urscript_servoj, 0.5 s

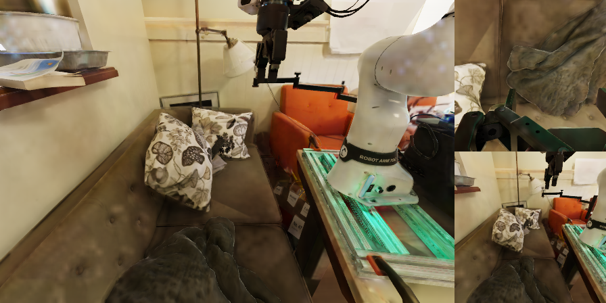R joints -2 -49 -13 -158 0 110 -24, 289 -43 -3, 2 17 -98, -25 95 16, 87. Camera 329 484 78, 10 -86 -50, -99 -12 0
servoj([-0.0262, -0.8610, -0.2312, -2.7655, 0.0028, 1.9166, -0.4247])
rq_move(2)

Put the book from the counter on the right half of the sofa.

servoj([-0.0140, -0.5599, 0.0422, -2.5839, -0.1586, 2.0479, -0.1950])
rq_move(28)
